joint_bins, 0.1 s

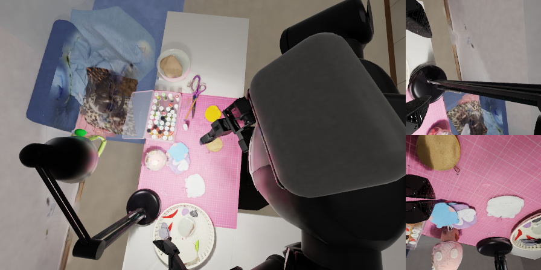R joints 42 -25 23 -136 86 3 41, 239 -59 70, 56 39 -73, 66 31 68, 0. L joints 19 10 28 -154 -14 74 -56, 380 331 238, 78 -23 -58, -28 -96 0, 92. Camera 225 61 882, 2 -19 -98, -100 -8 0

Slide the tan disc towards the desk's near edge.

128 129 129 129 130 128 128 0 128 128 128 128 128 128 128 255
